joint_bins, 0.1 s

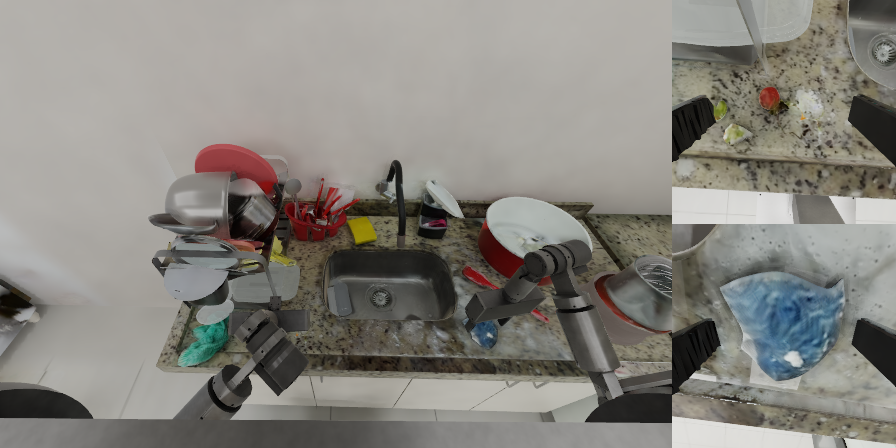R joints 108 -63 -89 -101 21 121 7, 418 -424 37, -1 0 -100, 18 -98 0, 95. L joints 82 114 -52 -93 42 102 -46, 398 149 110, 45 2 -89, 5 -100 0, 96. Torso joints 227. Base. Camera 62 1 846, 68 0 -74, 1 -100 0

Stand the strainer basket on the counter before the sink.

129 128 128 127 128 130 128 255 128 128 128 128 128 128 128 252 128 128 128 128
